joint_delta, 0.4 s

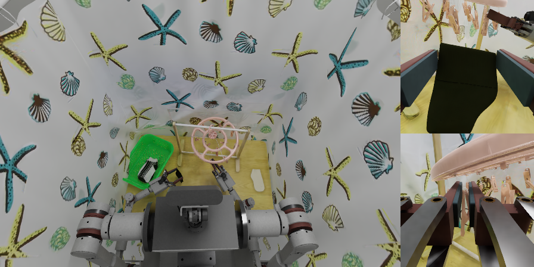R joints 73 -95 -89 -92 -54 -45 49, 405 -105 247, 81 52 27, 54 -84 0, 8. L joints 104 95 -86 -102 -81 55 84, 352 105 190, 53 -85 -7, -84 -53 11, 66. Camera -95 -10 1450, 50 -2 -86, -2 -100 1

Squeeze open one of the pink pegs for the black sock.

R497500508496492496511492 L500500500500500500500495
